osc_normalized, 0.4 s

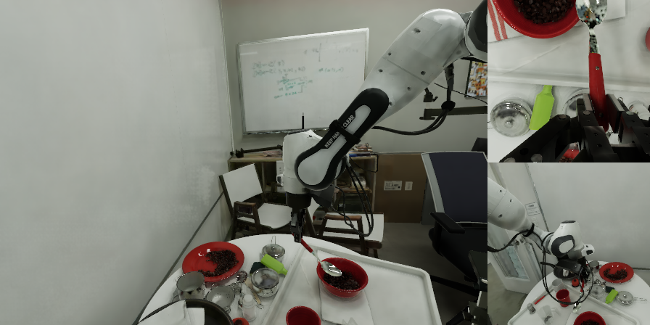R 645 -81 225, 2 -1 -100, -13 99 -1, 17. Camera 403 565 661, 54 -80 -25, -84 -54 -7

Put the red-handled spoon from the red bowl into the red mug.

[0.026, 0.341, 0.102, 0.015, -0.209, 0.029, 0.99]
